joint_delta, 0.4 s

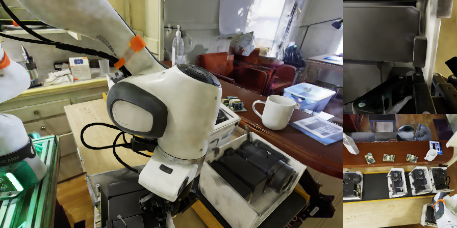R joints -32 16 -9 -122 -3 132 53, 398 -372 79, -14 1 -99, 99 -4 -14, 8. Camera 313 -607 496, 32 81 -49, 94 -35 3

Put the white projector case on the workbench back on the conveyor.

R509470497517485444511493
